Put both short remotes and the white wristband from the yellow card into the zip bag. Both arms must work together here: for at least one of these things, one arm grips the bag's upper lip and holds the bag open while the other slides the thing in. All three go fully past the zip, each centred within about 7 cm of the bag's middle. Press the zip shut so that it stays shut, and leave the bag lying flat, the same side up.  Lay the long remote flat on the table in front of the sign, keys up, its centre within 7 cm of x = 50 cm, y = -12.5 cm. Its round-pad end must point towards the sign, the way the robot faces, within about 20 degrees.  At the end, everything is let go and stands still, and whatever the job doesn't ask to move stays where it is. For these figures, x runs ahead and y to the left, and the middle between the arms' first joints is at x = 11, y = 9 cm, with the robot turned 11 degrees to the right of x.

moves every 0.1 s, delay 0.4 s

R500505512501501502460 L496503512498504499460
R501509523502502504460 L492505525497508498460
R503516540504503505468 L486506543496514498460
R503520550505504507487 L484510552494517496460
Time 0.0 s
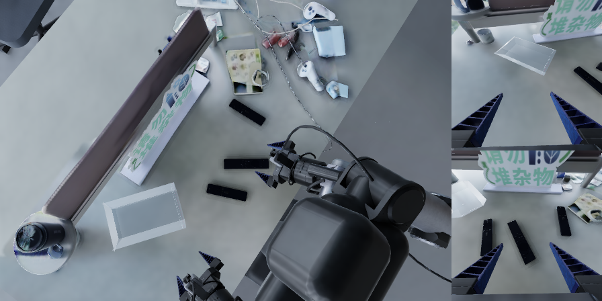C579 R529785299428561534543500590104e634718249 L466783211441559555568500574104e555721133

R504523556506505508500 L480509558493519496465
R505524556505505508500 L479509559493519497481e414532530
R504524552505505507500 L480510556494518497495
R503523549505504507500 L483512551494517497500
R503521536503503506500 L486515537494514498500
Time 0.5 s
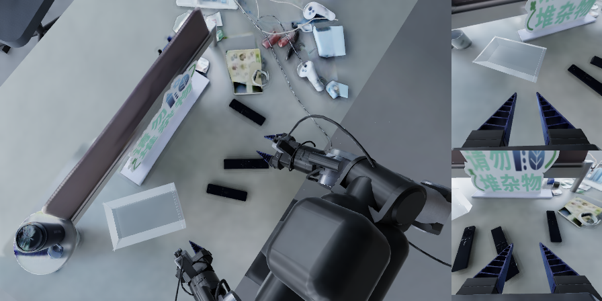C579 R529791316424551541548500588059e633722258 L461787228457567560581501558037e535734138

R503519526503503504500 L490517526495511498500
R501512511501502502500 L495512511497506498500
R500505503 L498504503
hold
hold
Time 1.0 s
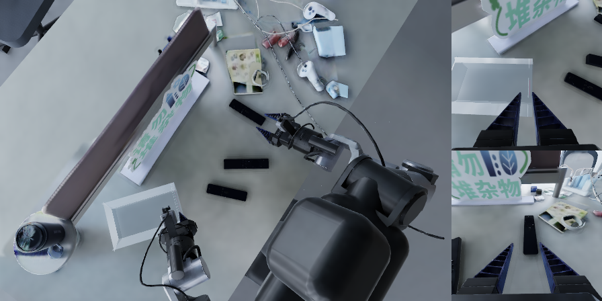C579 R531802339422537550554500584059e627729271 L454793252479575562595500532026e502743153

hold
R499502500 L500502499
R499504500 L501503498
R499506500 L502505497
R499504500 L502504497
R499504500 L501504498
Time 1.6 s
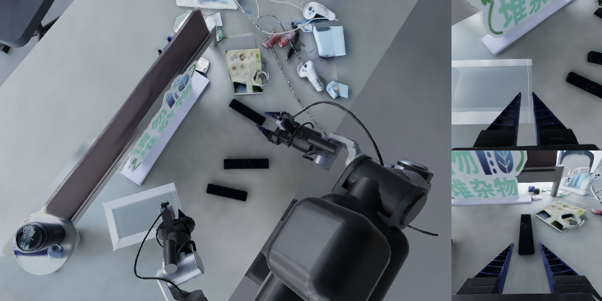C579 R531804341422536551555500584059e625731273 L453795254482577562596500529026e497743155

R499504500 L500505499
R499506499 L501506499
R500504499 L501505499
R500504499 L501504499
R500505500 L501505499
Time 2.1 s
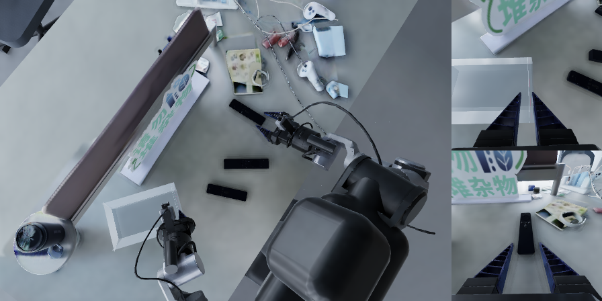C579 R531806341422536551555500584059e623732273 L453797253482577562596500529026e498743155

R499504500 L502504500
R499502499500499500467 L502502500500500500475
R499500499500499500467 L501501500500500500475
R500500500501500500479 L501501500500500500488
R500500500501500500490
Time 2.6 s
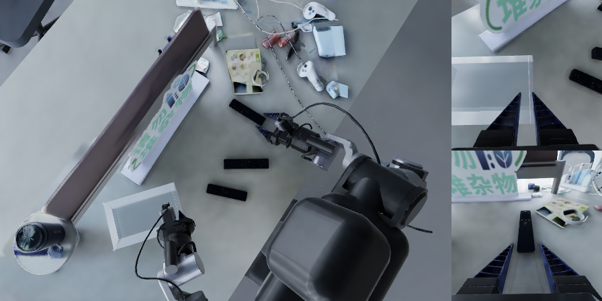C579 R531808341422536551555500583059e622733274 L453799253482577562596500529026e498743155

R500500500500500500490
R501500501500500500490
hold
hold
hold
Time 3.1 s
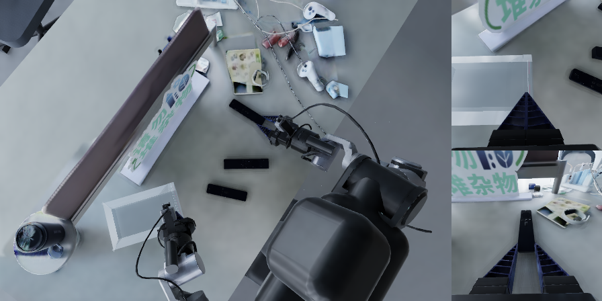C579 R531809341422536551555500584036e622733274 L453799253481577562596500529002e499743155

R495489501 L507497497500497500500
R491477503 L515493494500494500500
R483477480500490501490 L522493493500494499500
R480486455501482500490 L522496492500494500500
R479497439500478500490 L514498495501497500500
R478499436499477500490 L507499499
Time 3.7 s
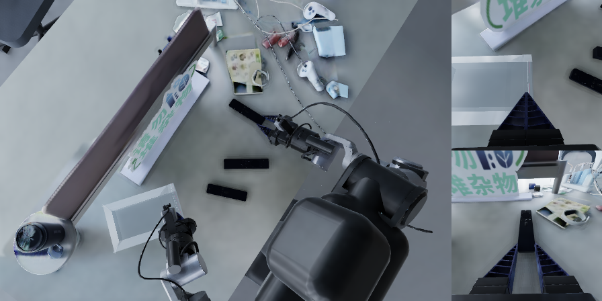C579 R530806341422536551555500584036e623732275 L455799252479577561595501532002e501743154

R479500436500477500490 L499498501
R478498435500477501490
R478499435500477500490
R478499437500477500490
R478499436499477501490
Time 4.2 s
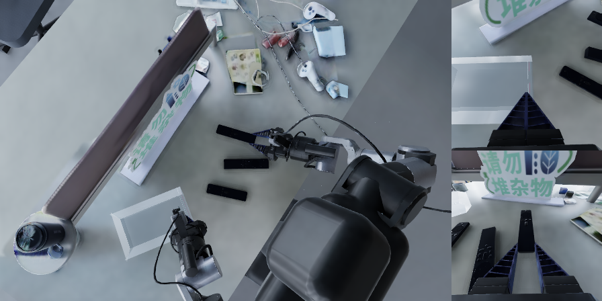C579 R520802317410536523525500597036e627726283 L462798250476577560593500537002e509744152

R479500436499477501490
R475500439500479500490
R471501443500481500490
R459499455500488501490
R451501466500494500490
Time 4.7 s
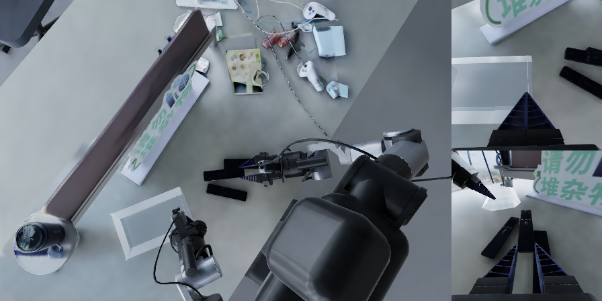C579 R509802285408536485484500599036e621726295 L461798250476576560593500538002e509744152

R446500472
R445501475
R447503478 L500497499
R450505480 L500494500
R456507482 L500493500
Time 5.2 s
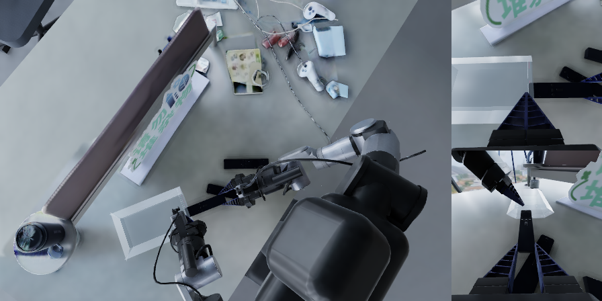C579 R490803262413536465463500593036e602734301 L461797250476576560593500537002e509744152

R459508482 L500493500
R467507486 L500495500
R473503489 L500498501
R487502494500500500514
R496501497500500500510
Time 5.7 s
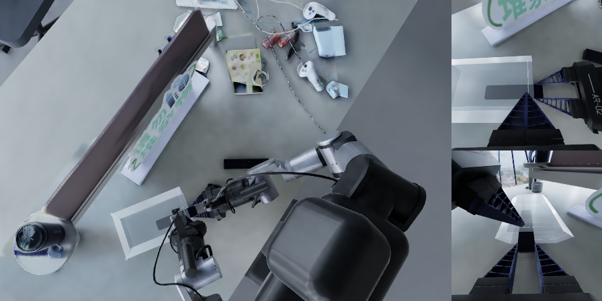C579 R465805251413536465462500593036e581742294 L461795250476576560593500537002e509744152

R500501499500500500506
hold
hold
hold
hold
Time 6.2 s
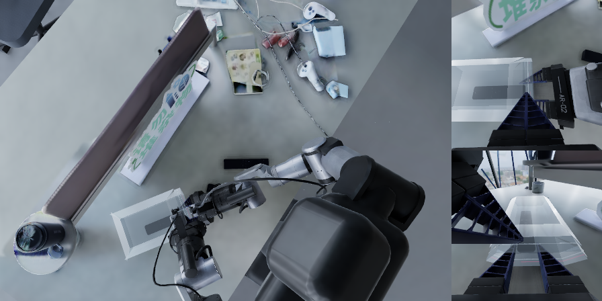C579 R456806248414536465463500593046e572743291 L461794250476576560593500537002e509744152

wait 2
R512499505
R523498509
R535496516
R540491518
R547485523500502497513
R550478523500505494513
R549483518501513484508
R548492513501519475500
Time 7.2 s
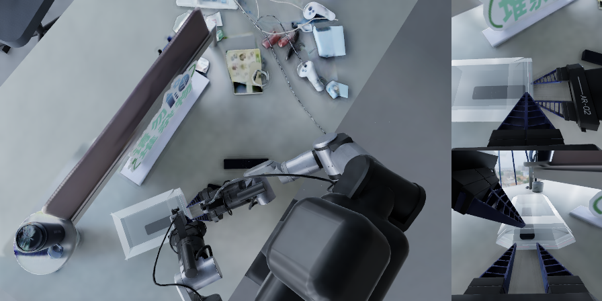C579 R466805252414536465462500593046e581742294 L461795250476576560593500538002e509744152

R546492509501522473500
R545494511501522473500
R542499509501521474500
R539504510502521474500
R527507505501516479500
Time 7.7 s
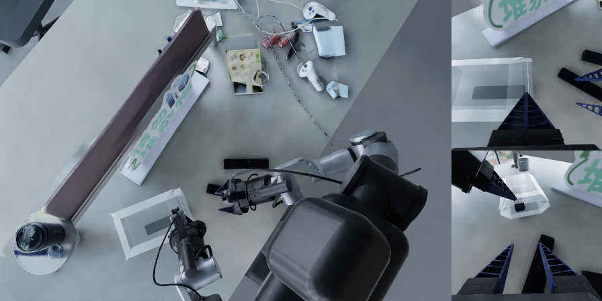C579 R492801262422561484483504598058e604737293 L461795250476576560593500538002e509744152

R516508503500512486500
R507506503501506493500
R502502501
hold
hold
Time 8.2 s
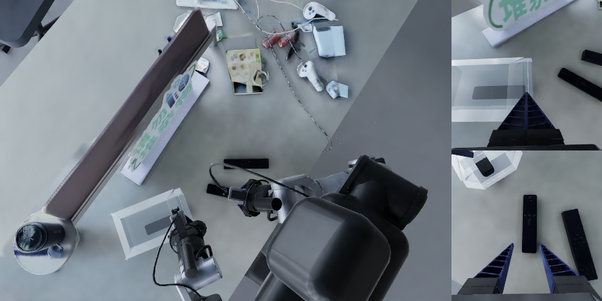C579 R511803266455589507519501598058e603743276 L461794250476576560593500538002e509744152

hold
R501502500
R502504500
R502506501
R503505501
R502505501
R502505501e501499509
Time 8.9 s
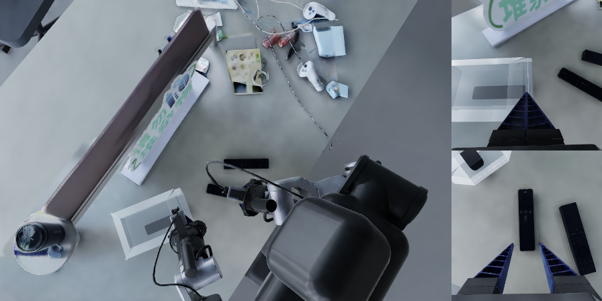C579 R512805267459591510522500598058e601744274 L461794250476576560593500538002e509744152

R502506501e501498510
R501504500
R501504500
R501505500
R501504500
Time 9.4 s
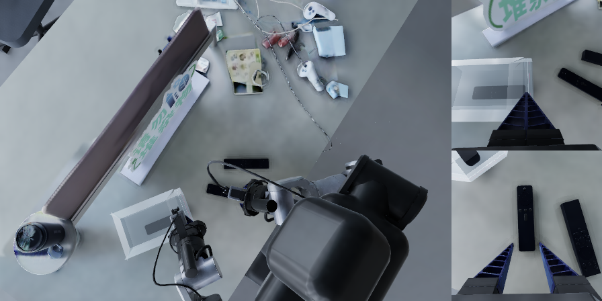C579 R513807267459591510522500597058e601744275 L461794250476576560593500538002e509744152

R501502500500500500467
R501501500499500500467
R501502500500500500479
R501502501500500500490
R502502501500500499490
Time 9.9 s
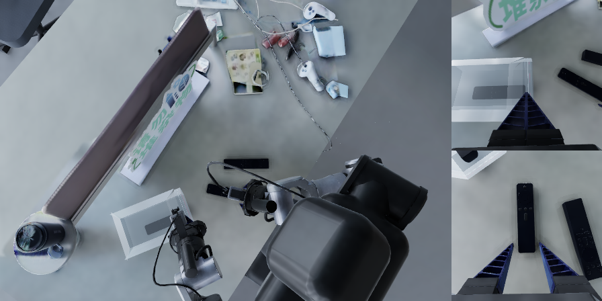C579 R513809267459591510522499598052e601744276 L461794250476576560593500538002e509744152

R502502501500500499490
R502501500
R502501500
R502501501
R502501501
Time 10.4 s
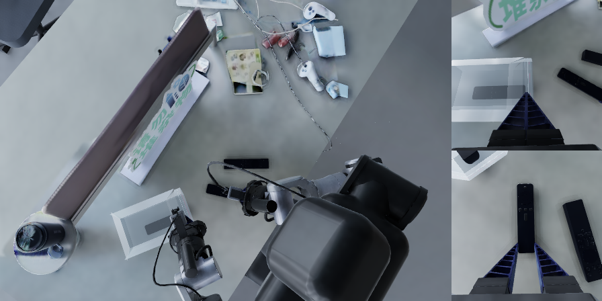C579 R512809267458590509522500598036e601744277 L461794250476576560593500538002e509744152

R499491503
R496480504500499499490
R479480510500485502490
R466487515499472503490
R462494526501468502490
R461496525501467502490
R454499514501476503490
R449502503501485503490
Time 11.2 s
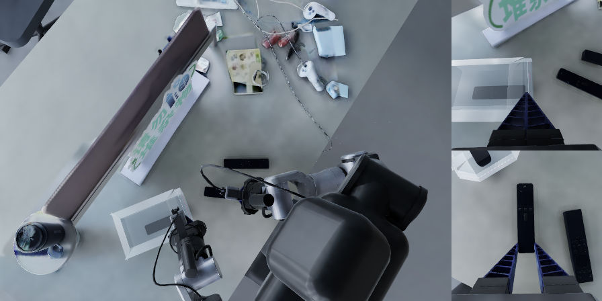C579 R510804268459591501506501600036e596743282 L461794250476576560593500538002e509744152

R447502487499492503490
R449503483499498502490
R454503480499499503490
R458503483500499503490
R467504487500500503490
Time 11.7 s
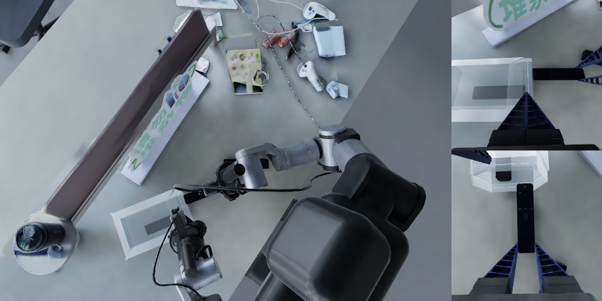C579 R489805274460590484463500593036e577739298 L461794250476576560593500538002e509744152

R473502489499500504490
R486501494499500502514
R493499497500499501510e493494508
R509498503498499505506e517498517
R523499511498499508500
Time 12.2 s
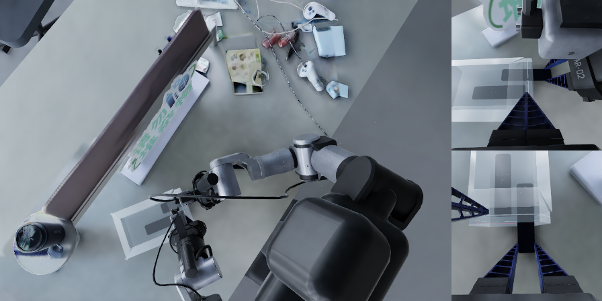C579 R469808266457589483463500593036e561739293 L461795250476576560593500538002e509744152

R524502508497500508469
R512499502496500508469
R500498499497500507481
R493498497498500507500
R481496492498500505500
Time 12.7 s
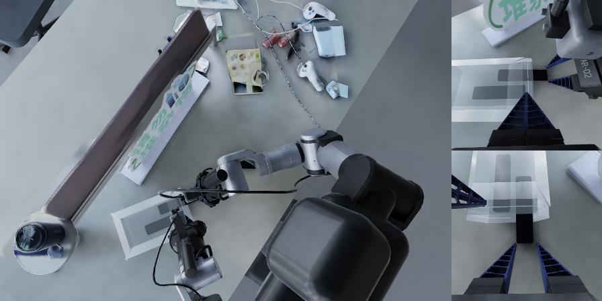C579 R473809268451585480462500593039e566739296 L461795250476576560593500538002e509744152

R474496489
R469493487
R472494488
R476495490
R477495491
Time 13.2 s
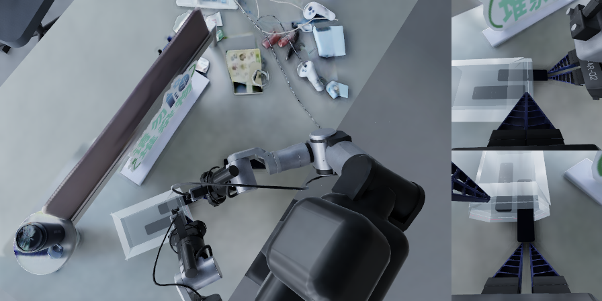C579 R471809267444579477463500593015e572740296 L461795250476576560593500538002e509744152

R486497494
R494497497e493496503
R497497499e497497504
R497497499
R498497498
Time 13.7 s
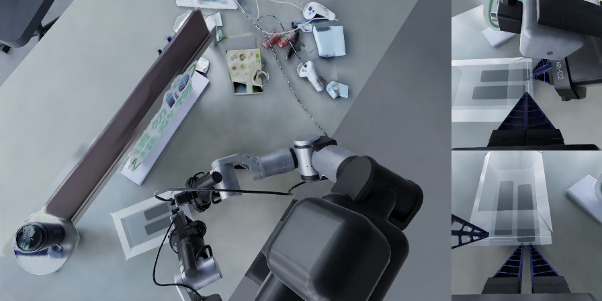C579 R460808263443579477463500593015e561740292 L461795250476576560593500538002e509744152

R498497498
R498497499
R498498499
hold
hold
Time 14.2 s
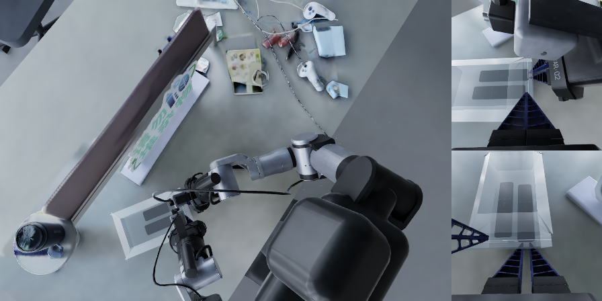C579 R459808262443579477463500593015e560739293 L461795250476576560593500538002e509744152

R510497504
R520495508
R536490520
R544482525
R542485537501505501540
R536490545500508503540
R533496552500510504540
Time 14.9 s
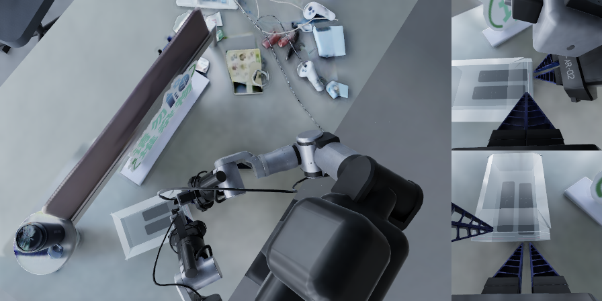C579 R464805264442578476462500593015e566739296 L461795250476576560593500538002e509744152

R531499555501512504540
R530501554500512504529
R529501556500512504513
R530501557501512504500
R531501556501512504500
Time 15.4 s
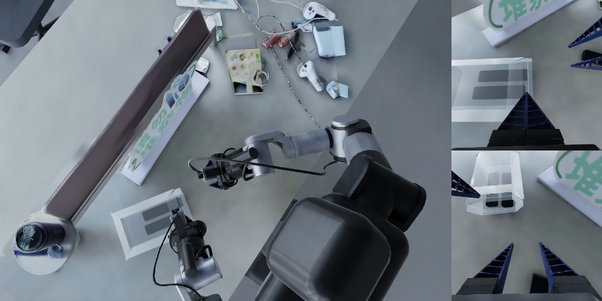C579 R482799286436576484473498596066e589734306 L461795250476576560593500538002e509744152

R531502557500512504500
R531502558500512504500
R532502558501512503500
R532502557501512503500
R531502557501512504500
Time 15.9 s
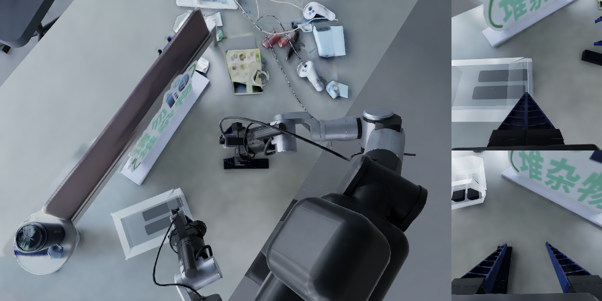C579 R496799313428569498494497600087e607726309 L461795250476576560593500538002e509744152

R532503558501512503500
R533503557500512503500
R532502557501512503500
R532503557502511503500
R531503555501511503500e478475524
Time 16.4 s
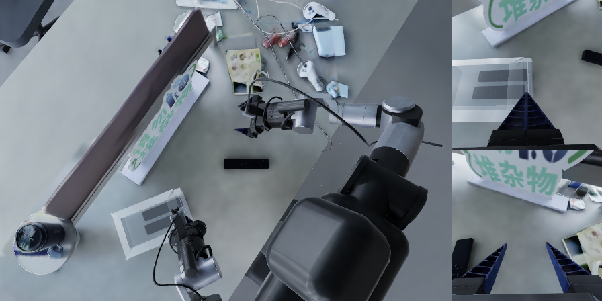C579 R510798342423562514516497599087e615715314 L461795250476576560593500538002e509744152

R531505554501510502500
R528506550501510502500
R522511538501508501500
R515516526501506502500
R508512513501503501500
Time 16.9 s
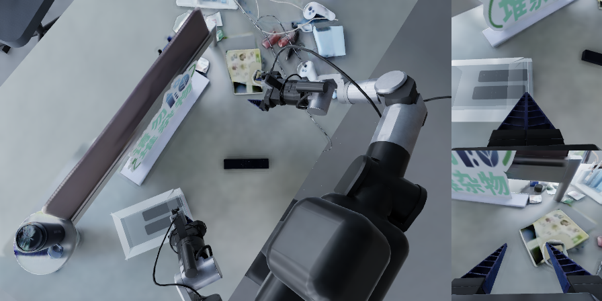C579 R524798370423556531537500593087e609702325 L461795250476576560593500538002e509744152

R505505506
R501499502
hold
hold
R503501502
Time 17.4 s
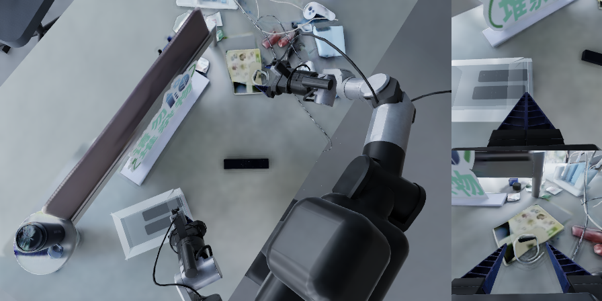C579 R532803384425553540547500588087e603706325 L461795250476576560593500538002e509744152

R502500501
hold
hold
hold
hold
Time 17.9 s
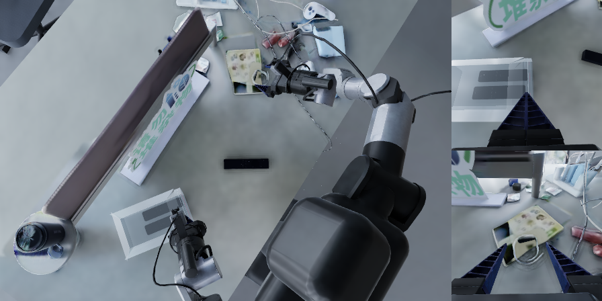C579 R532802384425553540547500588087e603706325 L461795250476576560593500538002e509744152

R501502501
R500504501
R499506501
R498505499
R499505500
R499506499
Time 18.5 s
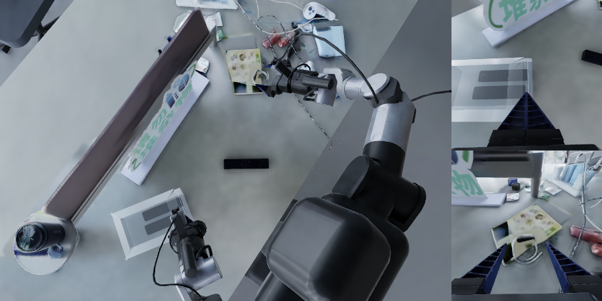C579 R532803385425553540547499588087e603706325 L461795250476576560593500538002e509744152

R499506499
R499504499
R498504499
R498505499
R498504498
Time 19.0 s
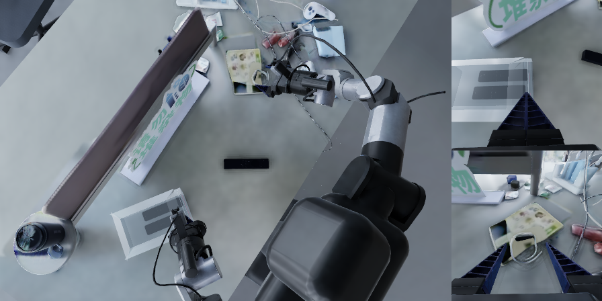C579 R532805385425553540547499588087e601709325 L461795250476576560593500538002e509744152

R499502499500500500461
R499502499500500500461
R499502499499500500474
R499501499499500500489
R499501499500499500489
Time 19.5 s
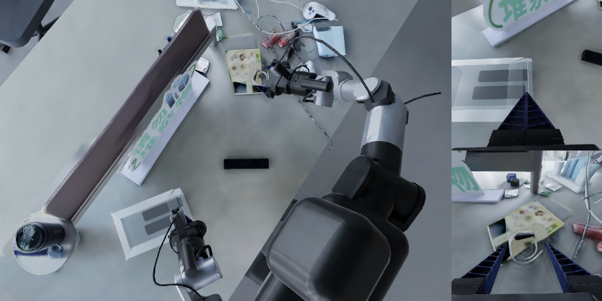C579 R532807385425553540547499588081e600710324 L461795250476576560593500538002e509744152

R499501499500499500489
hold
hold
hold
hold
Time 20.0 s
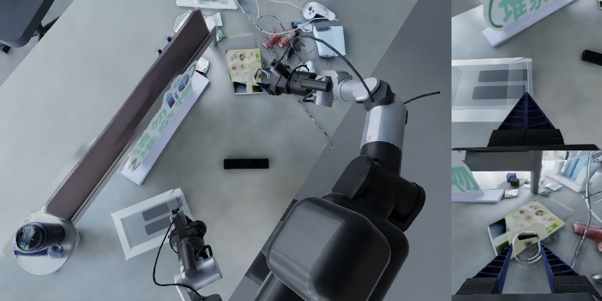C579 R532807385425553540547500588060e600710325 L461795250476576560593500538002e509744152

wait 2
R499488499
R499475499
R491472480500496501490
R482477458500491502490
R474489439499488503490
R473495438500487503490
R472499434499487503490
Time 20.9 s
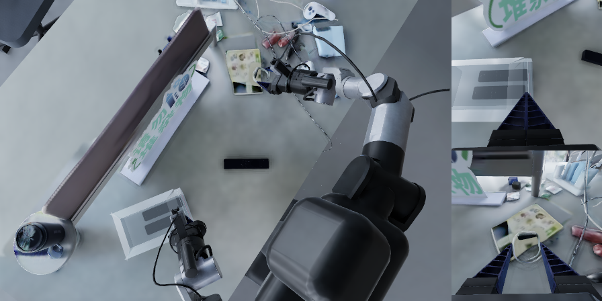C579 R531802384425553539545499589060e603706325 L461795250476576560593500538002e509744152

R472499434499487503490e511512489
R472498434499487503490e509516487
R473497436500487503490
R472497436500486503490 L500498500
R472498435500486503490 L500497500
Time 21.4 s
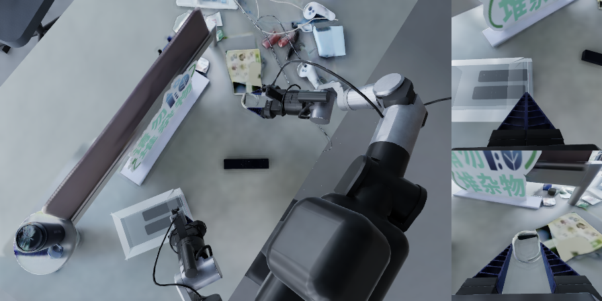C579 R518798353416550521524500597060e610704323 L461795250476576560593500538002e509744152

R472499435500486503490 L500496500
R472498435499487503490 L499495500
R472498435500487502490e492525485 L499497500
R472498435500486503490 L499498500
R472498436499487503490
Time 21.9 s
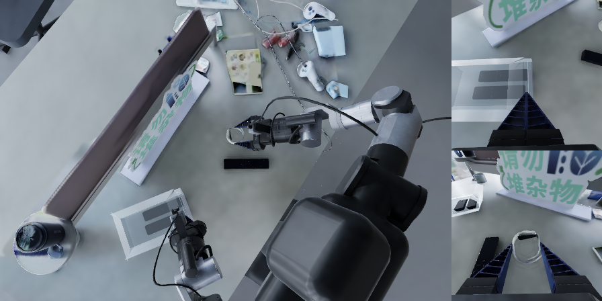C579 R504798319411546499499501600060e611713318 L462794250476577560593500537002e509744152

R473500435501486502490e480525485
R470499439500488502490
R467499446500490502490
R463502458500494501490
R460504469500497501490
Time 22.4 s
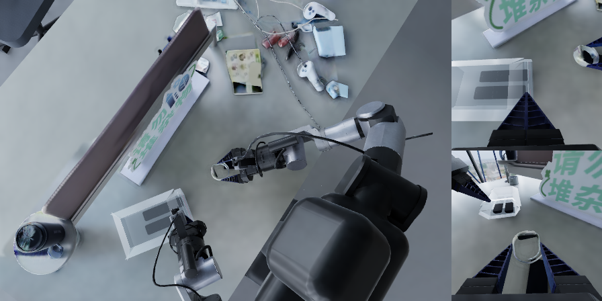C579 R490799285413543477474501597060e604725311 L462793250476576560593500537002e509744152

R460504480
R464504484
R469503488
R473503491
R476503494
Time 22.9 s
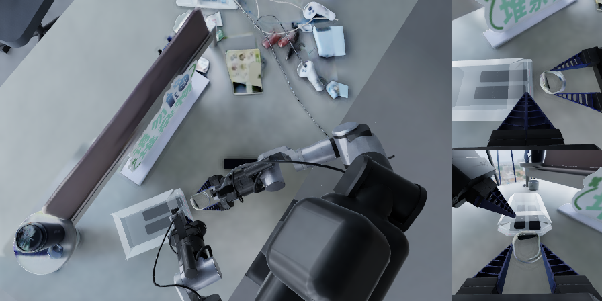C579 R472799260415540465462501592060e590738300 L461793250476576560593500537002e508744152

R477502494
R486502498501501500514
R496502502501501500508
R501503504500500499505e499498504
R501502504e499498506
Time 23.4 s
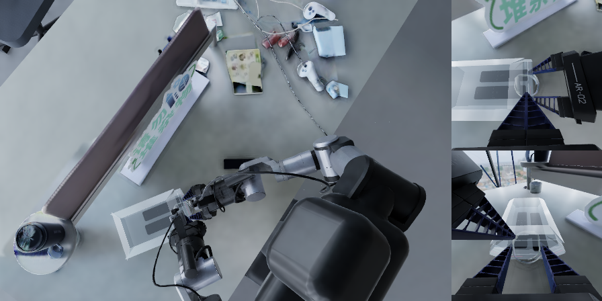C579 R458800253415540465462500592060e577743292 L461793250476576560593500537002e508744152

R500501504
R501501503
R501501503
hold
hold
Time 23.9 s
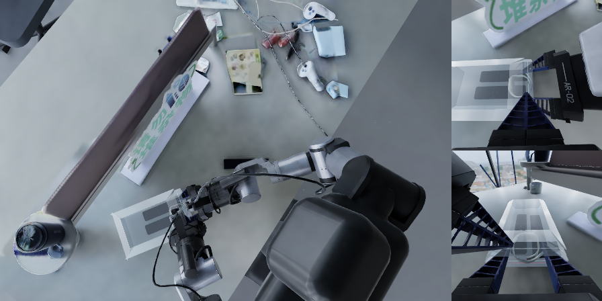C579 R455801252416540465462500592068e574743291 L461793250476576560593500537002e508744152

hold
hold
hold
hold
R511499504
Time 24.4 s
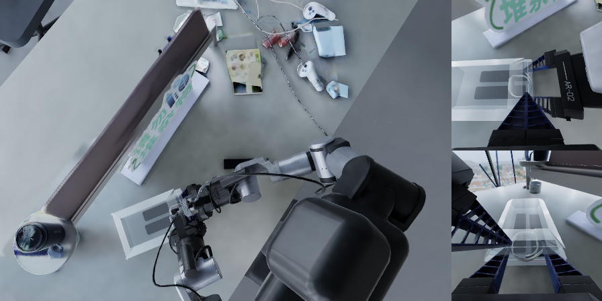C579 R455801253416541465462500593068e576743292 L461793250476576560593500537002e508744152

R523498509
R537495515
R544491518
R547491528502502493490 L497493498501500495500
R548491534505503486490 L493486497503500490500
R540492540508505478494 L487481497505499489499
R522497526506504484500 L491490498503499494499
R517495528507504482500 L491491496503500494499
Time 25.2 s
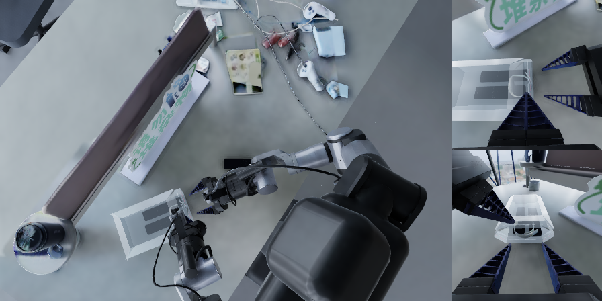C579 R471799261417543466462500593066e588740297 L462793249477577560593498537002e508744152

R531504537508509471500 L493487496504500490499
R531498549510513469500 L486484495504499490499
R530503542507515470500 L488487496503500491499
R526506539505516472500 L489489496503500493499
R519510527504514478500 L490490496503499493499
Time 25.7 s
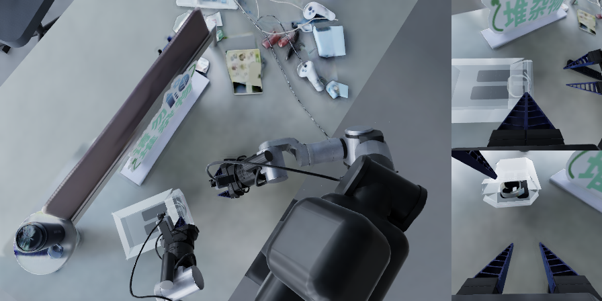C579 R490800277438575479470502595059e596737299 L459786248491575566591480536002e500741150

R511512518503511484500 L491491496503499492499
R505508507501505491500 L490490496503500493499
R501503502500501497500 L490490496502500493500
L490490496502500493499
Re500495508 L490490496503500493499
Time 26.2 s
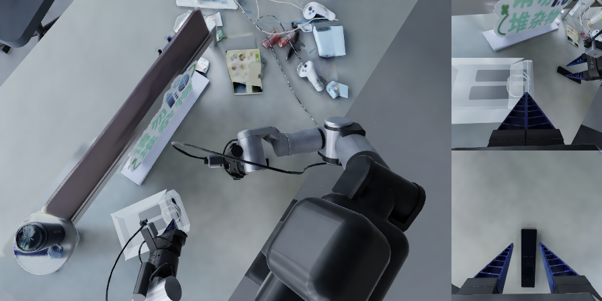C579 R504803296478597499496500600059e580736304 L454779247502571570586463535002e493739150

Re500495508 L493495498502499496499
R501500502 L497500499
hold
hold
hold
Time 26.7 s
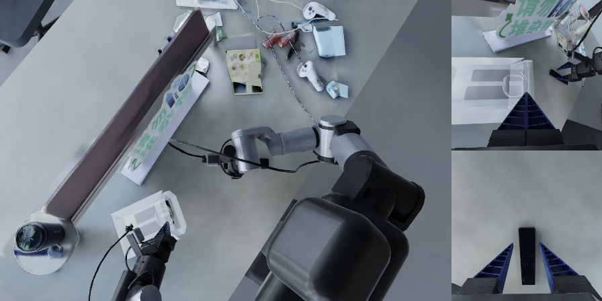C579 R504804297483598499498501600059e576736305 L450773245511567574581451532002e487736151

hold
hold
hold
hold
hold
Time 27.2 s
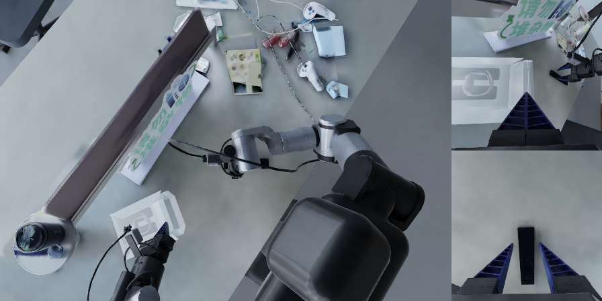C579 R505805297483599499498500600059e576735306 L450773245510567574581451533002e487736151

R500502500
R500504500
R501506500
R501506500
R501506500
R500506499e499498503
R501506499e499497504
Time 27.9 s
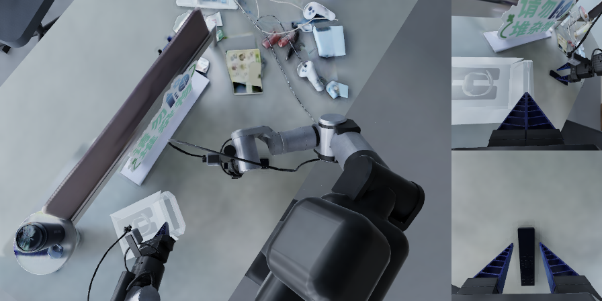C579 R504805297482598499499500600059e576735306 L450773245510567574581451533002e487736151

R501506501
R501504501501500500467
R501502501501500500467
R500501500500500500479
R500501500500501500488
